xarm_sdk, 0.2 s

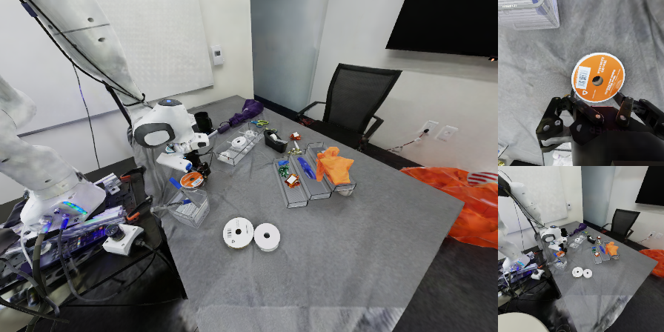R 398 -81 7, 0 0 -100, -46 89 0, 88. Camera 314 -653 535, 39 62 -67, 82 -58 -6
arm.set_servo_cartesian([398.1, -81.0, 7.4, 180.0, 0.3, -152.4])
arm.set_gripper_position(842)

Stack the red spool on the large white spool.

arm.set_servo_cartesian([394.8, -82.5, 6.6, 180.2, -0.1, -152.0])
arm.set_gripper_position(455)
